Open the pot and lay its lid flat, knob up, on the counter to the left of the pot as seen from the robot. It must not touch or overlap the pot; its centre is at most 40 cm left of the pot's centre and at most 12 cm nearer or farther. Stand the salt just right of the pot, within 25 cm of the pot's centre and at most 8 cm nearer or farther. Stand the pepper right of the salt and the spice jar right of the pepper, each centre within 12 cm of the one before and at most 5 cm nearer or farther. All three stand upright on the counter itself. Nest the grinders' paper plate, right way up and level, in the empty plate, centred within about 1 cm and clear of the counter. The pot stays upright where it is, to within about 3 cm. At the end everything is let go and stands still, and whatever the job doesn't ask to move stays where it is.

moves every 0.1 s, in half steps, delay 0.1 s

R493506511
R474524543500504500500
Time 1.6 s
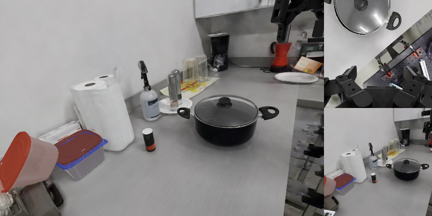C526 R581517348500600497599500516085

R449554586502506500500
R421594633502512500500
R398636669502514500500
R414618638502512500500
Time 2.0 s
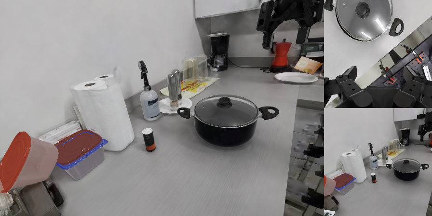C526 R577521355500600498599500515085

R407646648502514500500
R408670644502516500500
R406690639502516500500
R428654606502514500500
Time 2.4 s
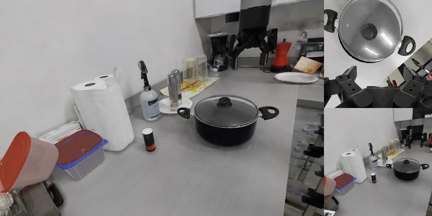C526 R564539376500600499600500508085

R439646587502512500500
R456614561502508498500
R471580539500506498500
R481552522
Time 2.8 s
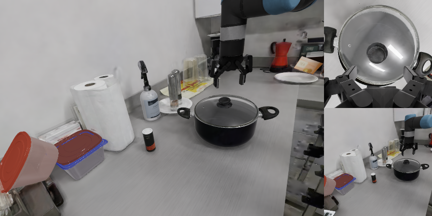C526 R556557388500600500600500503085

R491528511
R496516503
R498508502
R498506500
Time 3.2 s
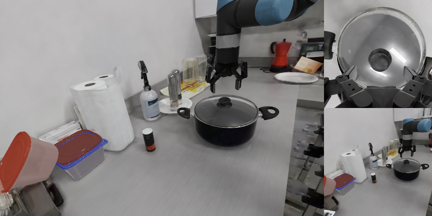C526 R554561390500600500600500503085

hold
hold
hold
hold
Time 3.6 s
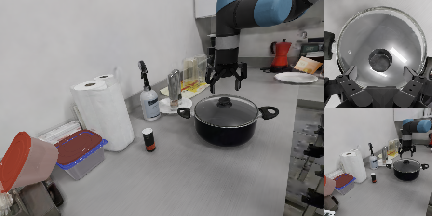C526 R554562390500600500600500502085

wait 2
R500510500507500495491
R500522500515500490491
R500532500515500490482
R502542500513500490483
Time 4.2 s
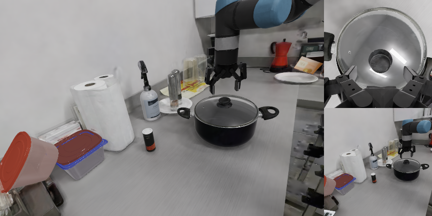C526 R554563390502600502600498502081

R502544498509500493491
R504544499504500497491
R504536499
R504530499
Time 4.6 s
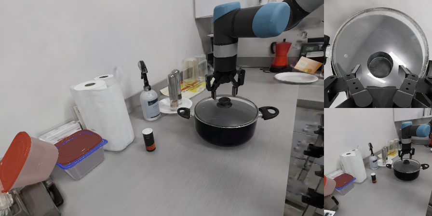C526 R554567390505600507600495502068

R502522498
R502518498
R502512498498500498488
R502510498498500498488
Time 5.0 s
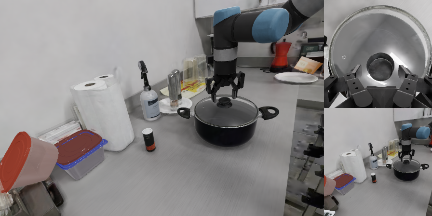C526 R554570391505600507600495502067

R504506499498500498478
R502504498500500500478
R502500498500500500480
R502500498500500500480
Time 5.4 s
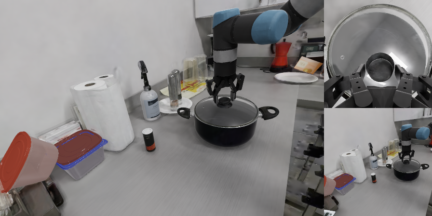C526 R554571390506600507600494502050

R502498498500500500460
R500496500500500500460
R500472498493500505460
R499448496487500510460
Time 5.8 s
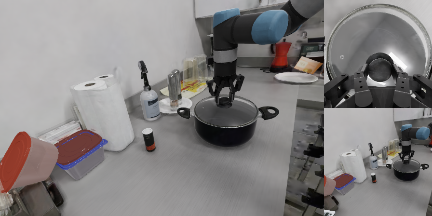C526 R554571390506600507600494502043

R483418478486494512460
R466394462486488512490
R447382439491482509490
R433376423495476505490
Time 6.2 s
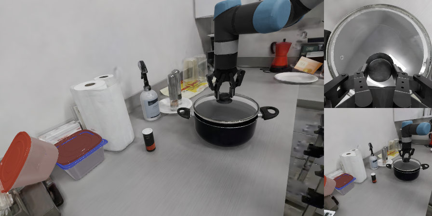C526 R554565389503600502600497502043

R424376412500474504490
R419376405500472502490
R417376403502472502490
R418378401502472502490
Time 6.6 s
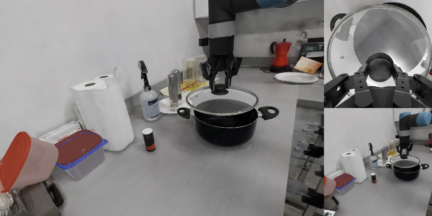C526 R544550378501600499599499513043

R427388410502474502490
R433400421502478502490
R453426444502484502490
R468448464502490502490
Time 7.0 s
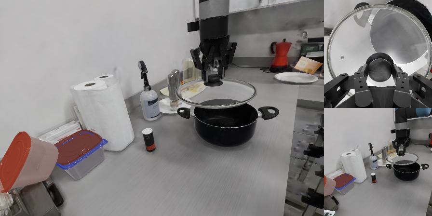C526 R536538367501600500597499524043

R482468480
R491478491
R495484495
R496488498
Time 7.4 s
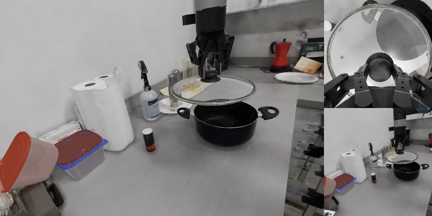C526 R533534364501600500596499527043

R498490500
R498492500
R500496500
hold
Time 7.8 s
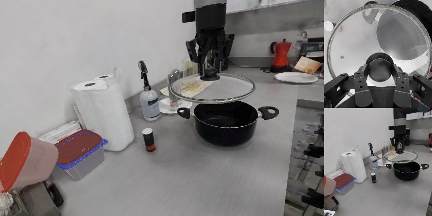C526 R532532363500600500596500527043

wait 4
R489518495498498500490
R454558478498490500490
R408616446498478500490
R363682404500464500490
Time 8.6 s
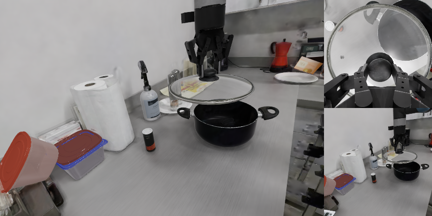C526 R531534363500600500596500528043

R382662413500468500490
R366702375500462498490
R406654400500472498490
R400688365500466498490
